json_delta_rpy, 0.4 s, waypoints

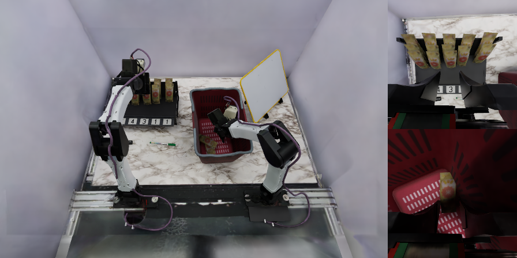R 362 -140 31, 65 -26 -71, -35 -94 2, 50. L 503 289 199, 72 -3 -70, -3 -100 0, 52. Camera -170 39 957, 50 -1 -87, -1 -100 0

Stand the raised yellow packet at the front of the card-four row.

{"right": {"position": {"x": 3.7, "y": 4.4, "z": -13.0}, "rotation": {"roll": -0.9, "pitch": -1.2, "yaw": 1.7}, "grip": 0.46}, "left": {"position": {"x": 1.0, "y": 0.0, "z": -1.9}, "rotation": {"roll": 0.0, "pitch": 0.3, "yaw": 0.0}}}
